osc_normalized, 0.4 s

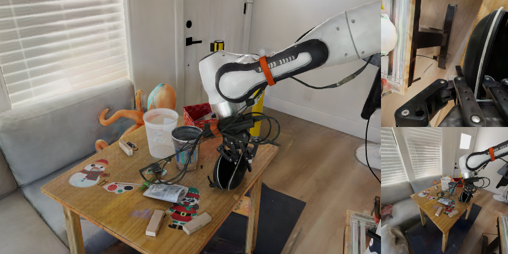R 430 15 45, -41 10 -91, 91 17 -39, 18. Camera 257 794 620, 36 -79 -49, -91 -42 0

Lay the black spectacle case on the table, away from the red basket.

[-0.003, -0.001, -0.001, 0.000, 0.000, 0.000, 1.00]
